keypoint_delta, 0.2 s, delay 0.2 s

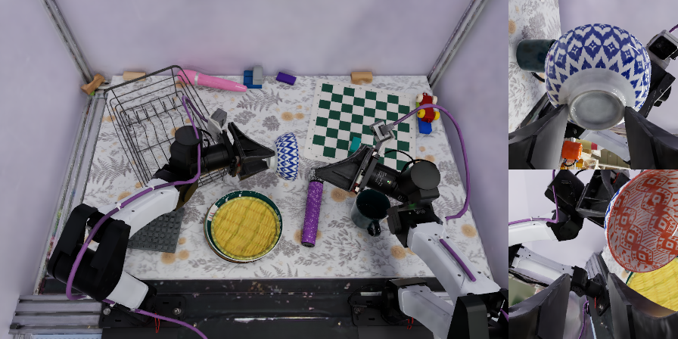R 154 697 402, -91 -11 41, 15 82 56, 37. L 36 744 464, 92 12 37, 13 -99 -1, 51. Camera 979, 1 87 50, 100 -1 0

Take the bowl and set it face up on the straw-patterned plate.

R498505502500494497501501503 L502502495498528491511446492
